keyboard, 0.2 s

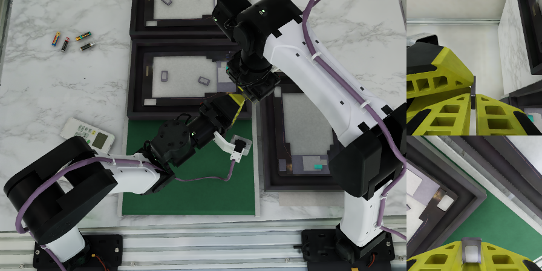R 79 696 318, -1 100 -1, 64 0 -77, 15. L 60 705 302, 76 3 65, -2 100 -1, 3. Camera 856, -2 95 30, 100 3 0

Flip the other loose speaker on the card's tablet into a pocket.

R> z21 L> i1 x3
